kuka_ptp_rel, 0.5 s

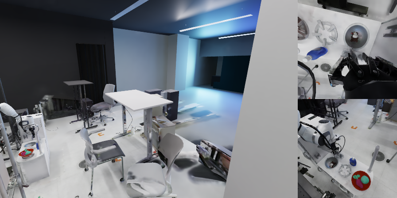R joints 14 74 0 -80 0 153 0, 634 172 131, -2 1 -100, -24 97 2, 52. Camera 1112 -2466 1274, 52 81 -26, 84 -54 0

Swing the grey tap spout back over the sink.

PTP_REL {A1 2.14, A2 -1.73, A3 -1.50, A4 -1.70, A5 4.19, A6 0.06, A7 9.38}
GRIP(52.1)
